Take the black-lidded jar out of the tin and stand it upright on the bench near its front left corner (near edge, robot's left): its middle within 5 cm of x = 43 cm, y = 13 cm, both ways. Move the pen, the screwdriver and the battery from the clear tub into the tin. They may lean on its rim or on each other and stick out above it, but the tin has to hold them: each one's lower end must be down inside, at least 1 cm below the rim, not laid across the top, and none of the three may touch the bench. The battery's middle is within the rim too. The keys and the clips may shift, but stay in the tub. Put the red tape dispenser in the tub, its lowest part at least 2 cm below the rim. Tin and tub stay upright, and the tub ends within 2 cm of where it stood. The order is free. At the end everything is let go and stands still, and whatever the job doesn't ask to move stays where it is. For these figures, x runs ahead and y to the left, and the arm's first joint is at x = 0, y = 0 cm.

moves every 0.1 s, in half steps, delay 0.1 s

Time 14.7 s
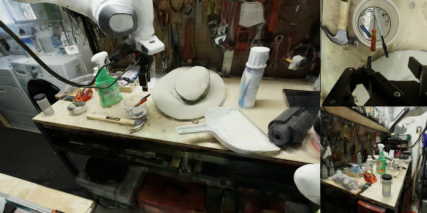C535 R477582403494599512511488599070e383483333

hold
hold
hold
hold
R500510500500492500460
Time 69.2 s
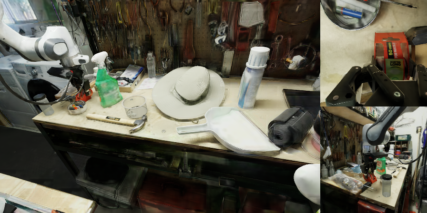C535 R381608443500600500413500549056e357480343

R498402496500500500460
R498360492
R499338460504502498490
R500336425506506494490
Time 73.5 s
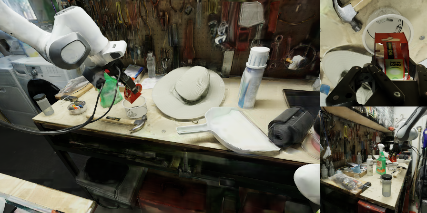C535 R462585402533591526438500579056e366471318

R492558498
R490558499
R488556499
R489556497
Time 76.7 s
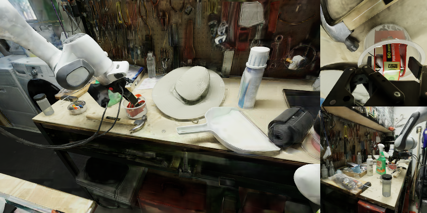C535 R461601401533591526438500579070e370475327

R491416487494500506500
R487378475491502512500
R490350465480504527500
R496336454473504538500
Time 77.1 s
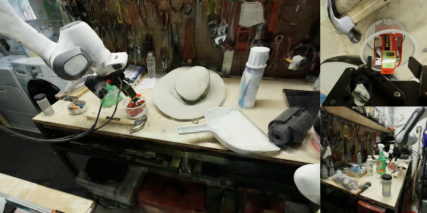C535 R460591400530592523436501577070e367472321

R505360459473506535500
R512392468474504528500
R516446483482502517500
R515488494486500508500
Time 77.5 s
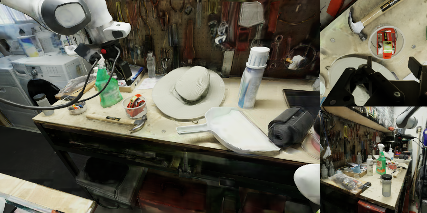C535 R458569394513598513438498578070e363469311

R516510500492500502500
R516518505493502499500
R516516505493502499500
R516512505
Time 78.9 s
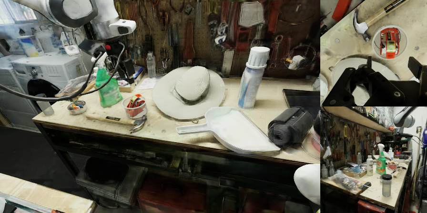C535 R460569394511599508438501578070e365470315

R495498498
R495498498
R495498498
R495498498
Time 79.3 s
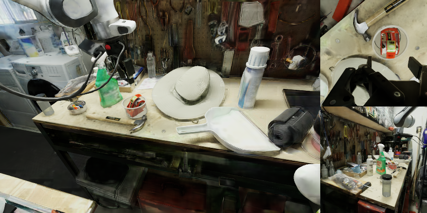C535 R460569394511599507438501579070e365470315

R495498498
R496500497
R497502499
R497504499
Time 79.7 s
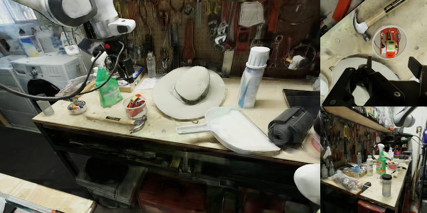C535 R460568394511599508438501578070e365470314

hold
hold
hold
hold
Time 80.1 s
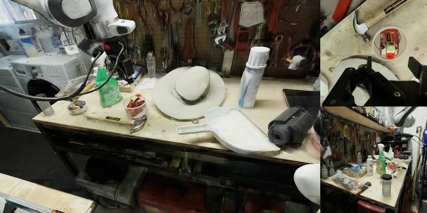C535 R460569393511599507438501578070e364470314

hold
hold
hold
hold
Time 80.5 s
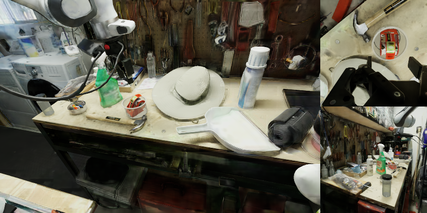C535 R460569393511599507438501578070e364470314

hold
hold
hold
hold
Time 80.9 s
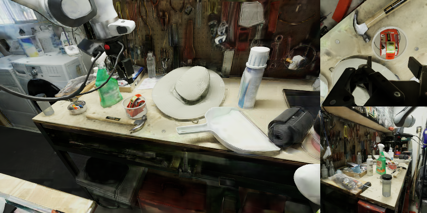C535 R460569393511599508438501578070e364470314

hold
hold
hold
hold
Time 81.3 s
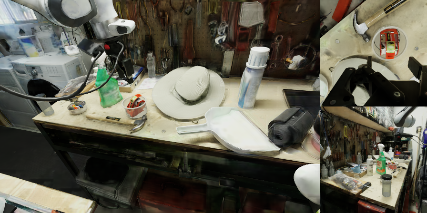C535 R460569394511599508438501578070e364470314

done
